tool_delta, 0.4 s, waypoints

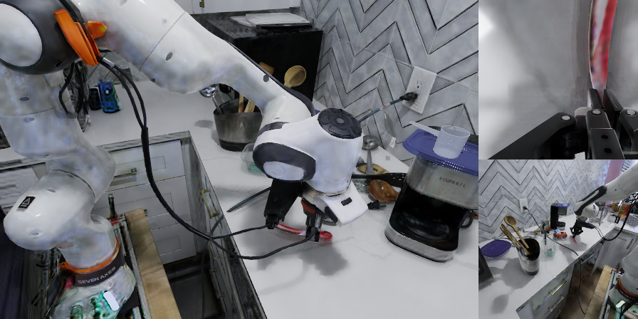R 170 547 479, 5 97 22, 29 -23 93, 8. Camera 574, 0 57 82, 100 1 0

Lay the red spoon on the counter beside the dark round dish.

R500498505496498498492
